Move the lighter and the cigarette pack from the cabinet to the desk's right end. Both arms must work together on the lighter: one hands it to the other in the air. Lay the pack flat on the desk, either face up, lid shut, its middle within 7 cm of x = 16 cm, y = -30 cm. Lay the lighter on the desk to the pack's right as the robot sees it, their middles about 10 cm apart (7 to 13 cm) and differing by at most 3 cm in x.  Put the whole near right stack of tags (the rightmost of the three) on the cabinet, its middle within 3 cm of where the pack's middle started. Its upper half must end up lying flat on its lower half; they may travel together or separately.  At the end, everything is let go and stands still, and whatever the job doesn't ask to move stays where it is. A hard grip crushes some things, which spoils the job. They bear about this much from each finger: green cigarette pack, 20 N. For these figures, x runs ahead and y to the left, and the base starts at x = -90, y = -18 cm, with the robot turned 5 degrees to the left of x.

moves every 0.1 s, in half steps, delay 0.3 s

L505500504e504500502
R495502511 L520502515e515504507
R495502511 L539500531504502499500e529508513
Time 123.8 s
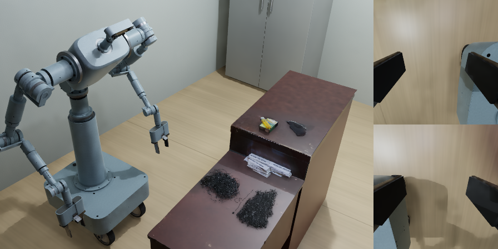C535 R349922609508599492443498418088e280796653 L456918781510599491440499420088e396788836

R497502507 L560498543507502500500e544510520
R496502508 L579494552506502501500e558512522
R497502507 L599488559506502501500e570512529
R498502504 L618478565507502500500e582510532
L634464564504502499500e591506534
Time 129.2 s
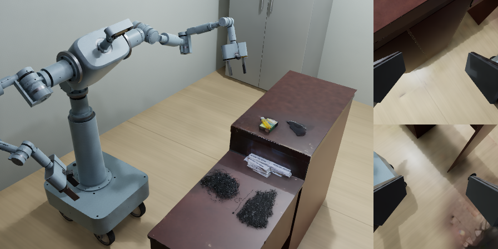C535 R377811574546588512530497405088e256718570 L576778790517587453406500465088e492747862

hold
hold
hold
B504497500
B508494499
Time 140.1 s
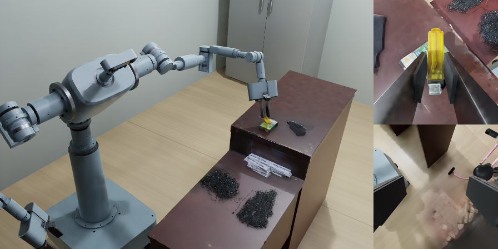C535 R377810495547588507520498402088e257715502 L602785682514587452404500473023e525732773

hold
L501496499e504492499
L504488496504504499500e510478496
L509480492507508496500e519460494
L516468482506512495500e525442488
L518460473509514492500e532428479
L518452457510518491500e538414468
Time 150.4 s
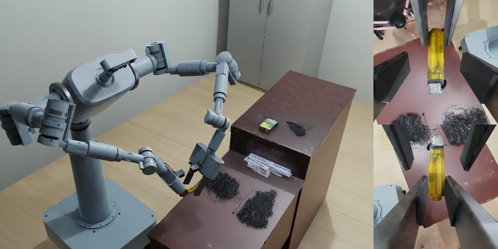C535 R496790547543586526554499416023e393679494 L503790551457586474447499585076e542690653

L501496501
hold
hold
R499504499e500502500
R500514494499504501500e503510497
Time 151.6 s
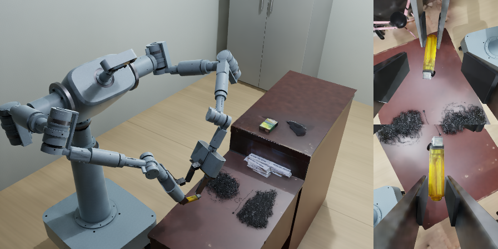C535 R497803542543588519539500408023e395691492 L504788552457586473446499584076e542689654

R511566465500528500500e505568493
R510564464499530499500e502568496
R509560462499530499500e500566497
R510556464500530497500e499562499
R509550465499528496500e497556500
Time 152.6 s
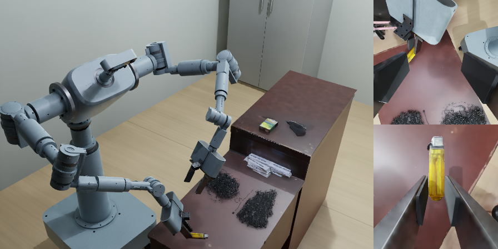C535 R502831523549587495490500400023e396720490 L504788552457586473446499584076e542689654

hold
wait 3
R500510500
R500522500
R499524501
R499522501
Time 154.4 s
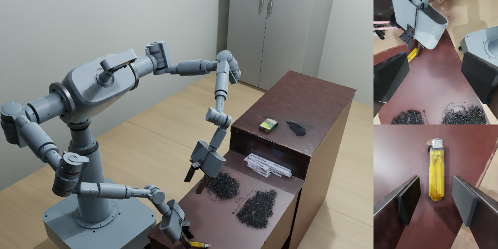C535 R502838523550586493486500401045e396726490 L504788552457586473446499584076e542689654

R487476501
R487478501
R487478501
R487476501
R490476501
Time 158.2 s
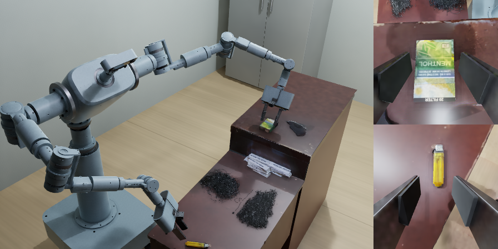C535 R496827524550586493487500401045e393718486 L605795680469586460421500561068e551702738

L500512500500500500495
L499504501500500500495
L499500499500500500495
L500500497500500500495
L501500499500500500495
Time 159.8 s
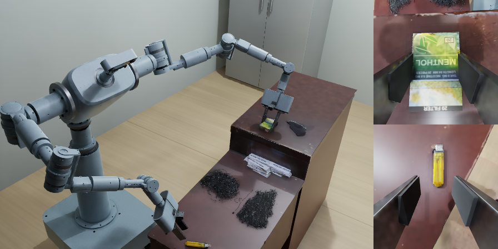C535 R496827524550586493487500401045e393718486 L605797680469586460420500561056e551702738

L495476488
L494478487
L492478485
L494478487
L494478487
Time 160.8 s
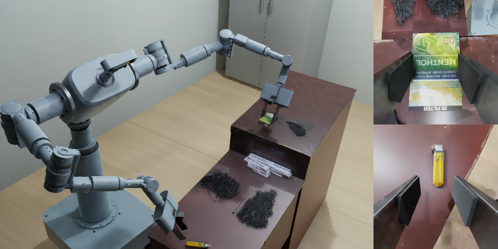C535 R496827524550586493487500401045e393718486 L603786675469586460420500561056e550698740

L508504471506496497500e508492479
L513510443507494496500e515486460
L517514414510492493500e518482440
L515520389513490491500e521478422
L508528363512490489500e522478405
L495534343509488489500e519480391
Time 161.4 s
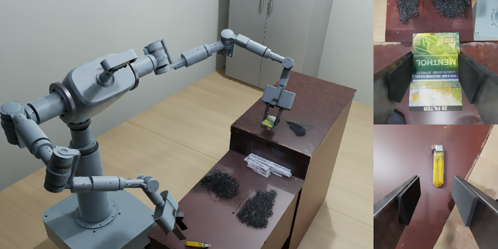C535 R496827524550586493487500401045e393718486 L607789661476590464416500555056e552695729

L480542326509486489500e513484377
L460550313508488490500e507490364
L436558304500488492500e497496360
L412566302497488494500e487502358
L386570309497490497500e477512356
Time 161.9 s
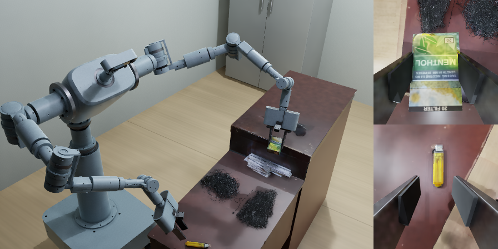C535 R496827524550586493487500401045e393718486 L604798620489594468410505543056e555692703

L364572318493492501500e467518362
L345572333490494504500e460522369
L336570352490494507500e453526380
L330564373492496510500e449528390
L336558397491496511500e448528407
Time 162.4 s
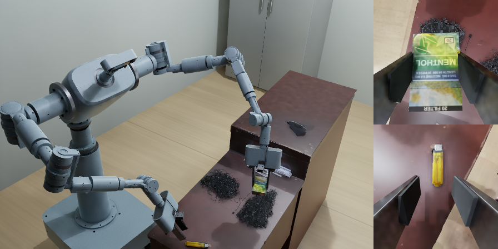C535 R496827523550586493487500401045e392718486 L574815568495592460405509531056e549694667

L351548419491496511500e451524423
L375538443495498510500e459520440
L405528462497500508500e468516459
L444516480497500506500e481510476
L479506495e493502493
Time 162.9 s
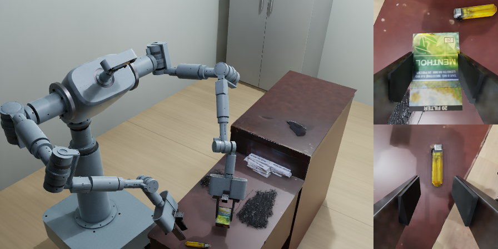C535 R496827523550586493486500401045e392718486 L530830541488587453403501526056e537700643

hold
hold
hold
hold
L503510500
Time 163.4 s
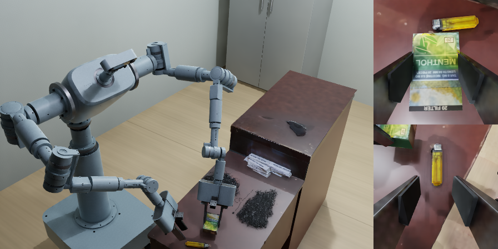C535 R496827523550586493486500401045e392718486 L525831539487587452403500526056e534703639

L503520503
L503524503
L503524503
L503520503
L503518503
L501516501
L499514501
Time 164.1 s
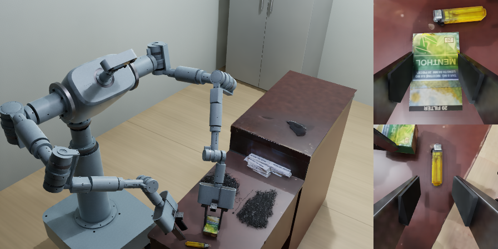C535 R496827523550586493486500401045e392718486 L526838540486587452403499526056e534707639

L500506500500500500523
L500500500500500500523
L500498500500500500507
hold
L500488500
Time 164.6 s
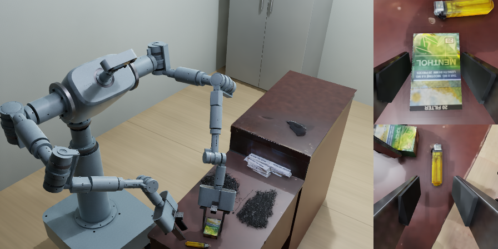C535 R496827523550586493486500401045e392718486 L526840540487587452403499525078e535709639

L500478500
L501472499
L501472499
L501472499
L501474501
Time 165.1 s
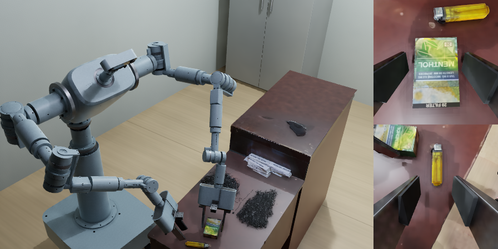C535 R496827523550586493486500401045e392718486 L526836539487586452403500526078e535706639

L501472501
L501472499
L501472499
L500472500
L500472500
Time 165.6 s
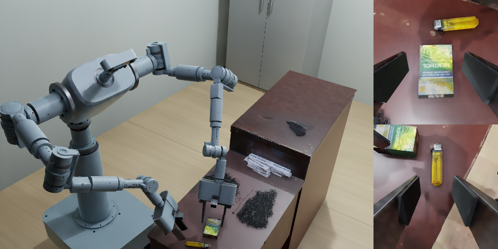C535 R496827523550586493486500401045e392718486 L526829539487587452403500526078e535700640

L501474499
L503486500
L501496501
hold
hold
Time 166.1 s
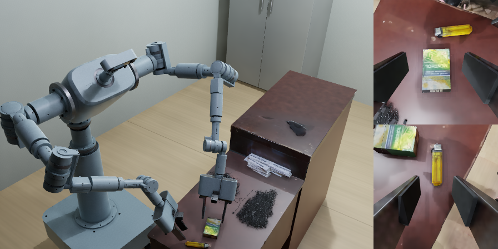C535 R496827523550586493486500401045e392718486 L526823539487586452403500526078e535695641

hold
L511502503503498500500e500500500
L540508517508492500500e504504504
L579516539516482499500e512508513
L612520560523474501500e518512519
L634522584527470503500e522518524
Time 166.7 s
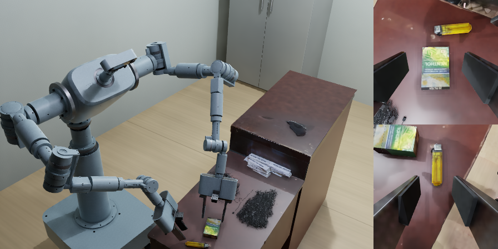C535 R496827523550586493486500401045e392718486 L530824541488588454403499524078e536696642

L648518603530464503500e526520528
L652514624534460504500e527524532
L647508642535456506500e527526535
L635500653534454504500e527524535
L616490657532456506500e524522535
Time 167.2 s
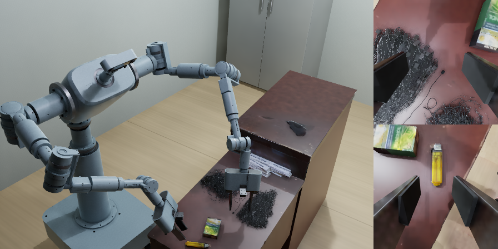C535 R496827523550586493486500401045e392718486 L566829567495598478401494491078e541700648

L595484651531458507500e521522532
L575480638527462505500e519520529
L553480614521468505500e516514526
L537482585515476505500e511514517
L520490549508488503500e505508512
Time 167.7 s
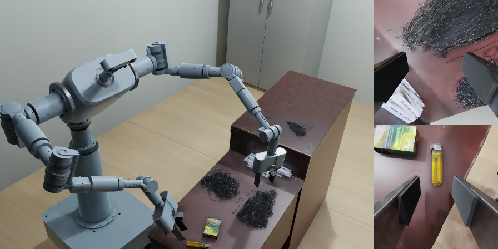C535 R496827523550586493486500401045e392718486 L594826608492599507413497451078e547706656

L506498516e503502506
hold
hold
hold
hold
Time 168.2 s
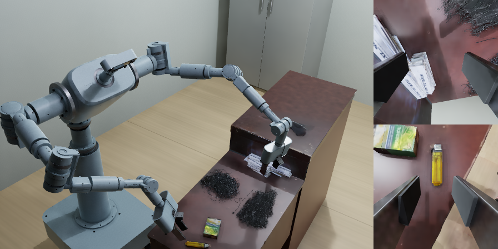C535 R496827523550586493486500401045e392718486 L599824620488598514419499441078e549709660

L500510503
L500522503
L498526504
L500526506
L498526504
L500526503
L500526503
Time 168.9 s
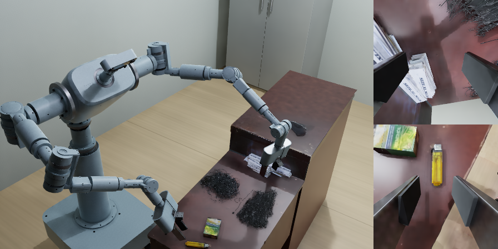C535 R496827523550586493486500401045e392718486 L600828622488598514419499441078e549712659

L499526501
L500526500
L500528500
L497528500
L497526500
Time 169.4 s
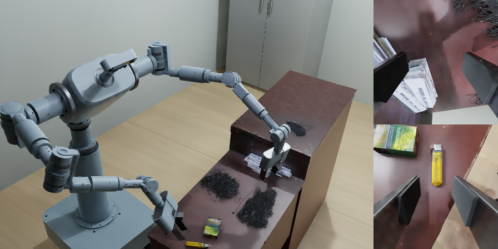C535 R496827523550586493486500401045e392718486 L600836622489598514419499441078e548718658

L490518501
L481512503
L477504502
L480498505
L477498505
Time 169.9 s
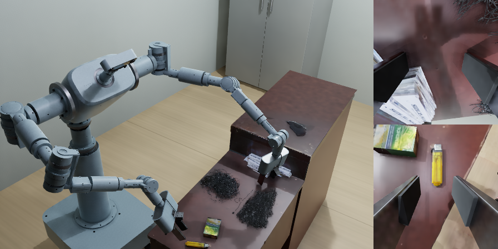C535 R496827523550586493486500401045e392718486 L596842622488598514419498441078e548720658

L477498505
L476498503
L476498503
L477498505
L477498505
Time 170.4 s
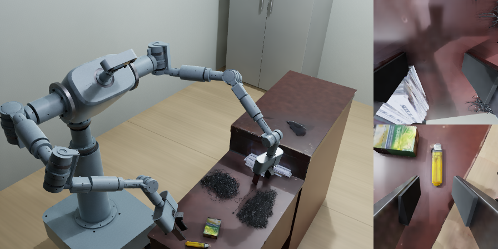C535 R496827523550586493486500401045e392718486 L591842623488598514419499441078e549714660

L493496504
L510496505
L517498504
L518498502
L517500501
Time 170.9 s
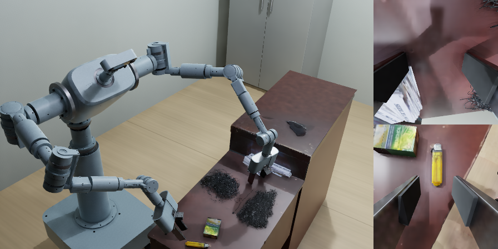C535 R496827523550586493486500401045e392718486 L588841624488598514419499441078e550710662

L515494502
L517488506
L518482508
L515480508
L512480508
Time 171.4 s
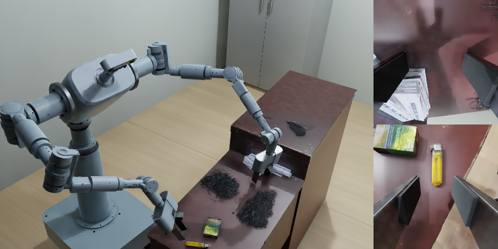C535 R496827523550586493486500401045e392718486 L593840625489598514419499441078e550711662

L514480506
L510490505
L503498500
hold
hold
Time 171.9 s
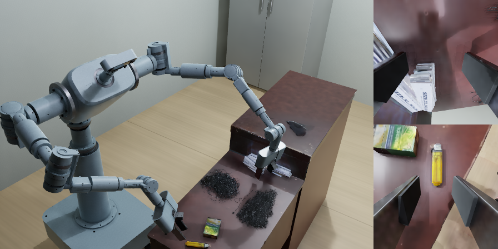C535 R496827523550586493486500401045e392718486 L596836627488598514419499441078e551710664

L498506510
L496514517
L493516520
L492516518
L489512518
L486510518
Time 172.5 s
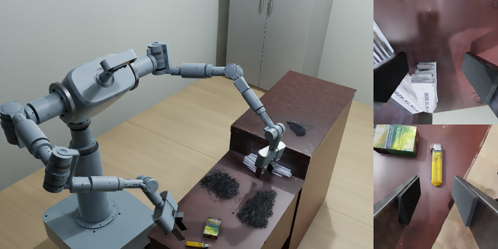C535 R496827523550586493486500401045e392718486 L595838630488598514419499441078e552709666

L485508516
L484506515
L485506513
L485506513
L491502508501498499460
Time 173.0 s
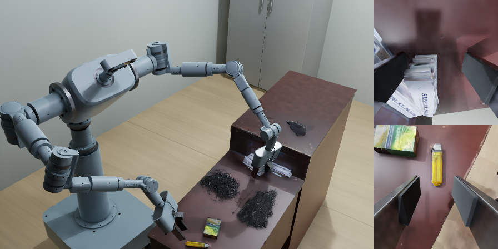C535 R496827523550586493486500401045e392718486 L591841634488598514419499441078e553707669

L499500501500498500460
L501500499500500500465
L500500500500500500482
L500498500500500500491
L500500500500500500491
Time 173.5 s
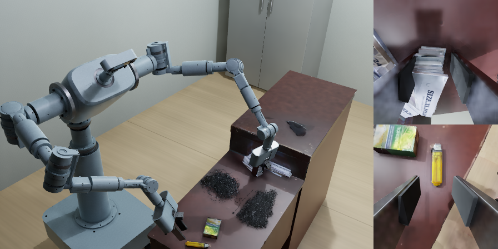C535 R496827523550586493486500401045e392718486 L590841635489598514420499441035e553705670

L500500500500500500491
L496490496
L492482488
L494478487
L493476490
L495474491
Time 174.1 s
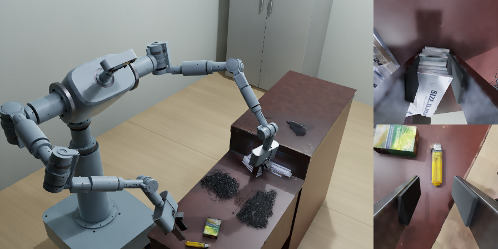C535 R496827523550586493486500401045e392718486 L589839634489598514420499440035e553703670

L496474493
L497474494
L497476494
L499486496
L501496499
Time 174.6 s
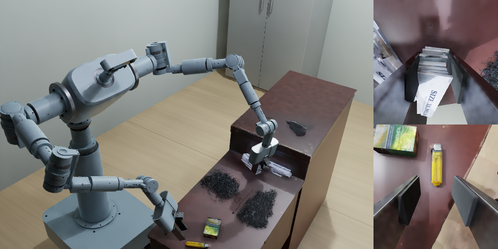C535 R496827523550586493486500401045e392718486 L587833632488598514420499440035e552699670

hold
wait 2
L499452496e499470517
L498344489e496414552
L499268487e489380580
L502306493e486404570
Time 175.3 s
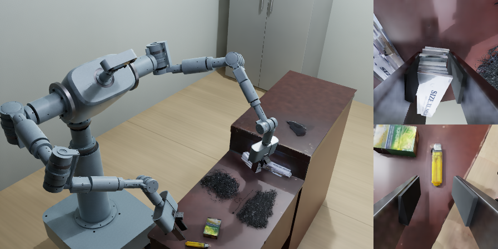C535 R496827523550586493486500401045e392718486 L586823632487598515419499441035e552691674

L502414496e492458532
L501484499
hold
hold
hold
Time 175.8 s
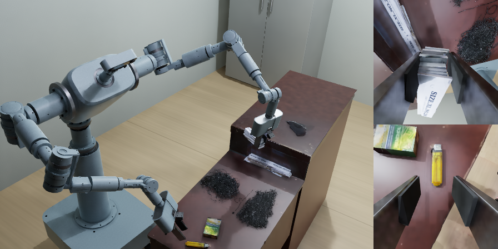C535 R496827523550586493486500401045e392718486 L586792630489598514419499441035e551678685

L519498518e505504517
L565496568499502499490e517520555
L608498629e526538596
L618504672e525548613
L596510675e516546605
L556508625e507530572
L519504550e502514528
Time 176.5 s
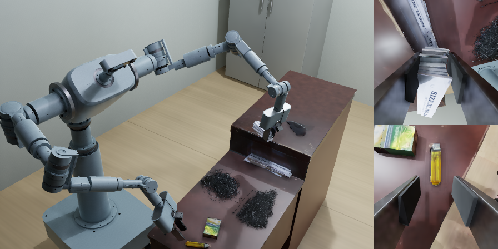C535 R495827523550586493486500401045e392718486 L608792659490599514418500442034e554684699

L502502509
hold
hold
hold
hold
